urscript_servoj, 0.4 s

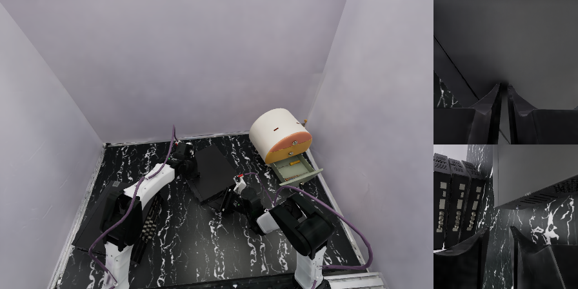R joints 28 109 33 58 -24 57, 330 -19 59, 57 77 -28, 21 -47 -86, 24. L joints -26 128 104 -31 1 -33, 476 44 64, 52 -27 -81, 2 -94 33, 8. Camera -48 -33 873, 65 -2 -76, -7 -100 -3
servoj([0.4814, 1.9059, 0.5788, 1.0112, -0.4268, 0.9862]) # right
rq_move(185) # right
servoj([-0.4594, 2.2338, 1.8131, -0.5409, 0.0186, -0.5768]) # left
rq_move(231) # left

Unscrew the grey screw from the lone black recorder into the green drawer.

servoj([0.4806, 1.9561, 0.5578, 1.0263, -0.4014, 1.0096]) # right
servoj([-0.4626, 2.2353, 1.8123, -0.5476, 0.0136, -0.5761]) # left
